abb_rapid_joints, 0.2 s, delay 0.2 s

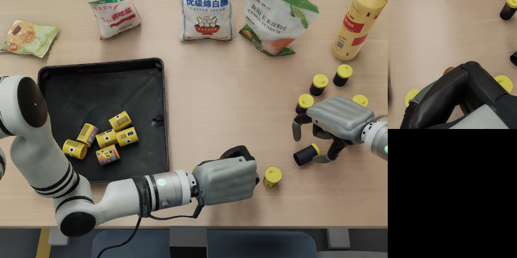R joints 42 -78 -17 -82 -86 56 6, 309 -207 67, -35 49 -80, 80 60 1, 43, tips -21 91 125, -35 126 145, -32 75 86, -48 77 74, -62 75 62. L joints -76 -114 22 -84 69 70 78, 271 -60 75, 56 -10 -82, -18 -98 0, 27, tips 2 94 119, 20 121 143, 21 76 82, 37 80 72, 54 79 61. Camera 6 -17 867, 39 3 -92, 2 -100 -3
T_ROB_R: MoveAbsJ [42.4,-78.0,-16.8,-82.3,-85.8,56.3,5.6], vmax, fine, tool0;
T_ROB_R: g_MoveTo 42.7;
T_ROB_R: Set_thumb [-21.2,90.6,125.4];
T_ROB_R: Set_index [-35.3,125.7,144.6];
T_ROB_R: Set_middle [-32.0,75.3,85.7];
T_ROB_R: Set_ring [-47.5,77.3,73.7];
T_ROB_R: Set_little [-62.4,75.2,62.2];
T_ROB_L: MoveAbsJ [-75.9,-113.5,21.7,-83.7,68.8,69.8,77.6], vmax, fine, tool0;
T_ROB_L: g_MoveTo 26.8;
T_ROB_L: Set_thumb [2.2,94.5,119.1];
T_ROB_L: Set_index [19.8,121.2,143.5];
T_ROB_L: Set_middle [21.5,75.9,81.6];
T_ROB_L: Set_ring [37.5,80.4,72.1];
T_ROB_L: Set_little [53.6,79.5,60.7];

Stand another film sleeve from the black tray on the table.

T_ROB_R: MoveAbsJ [40.6,-77.6,-15.1,-84.6,-80.7,55.4,4.5], vmax, fine, tool0;
T_ROB_R: g_MoveTo 50.4;
T_ROB_R: Set_thumb [-21.1,91.0,125.0];
T_ROB_R: Set_index [-35.3,125.1,144.5];
T_ROB_L: MoveAbsJ [-75.4,-115.9,21.1,-80.9,68.1,69.1,77.5], vmax, fine, tool0;
T_ROB_L: g_MoveTo 24.9;
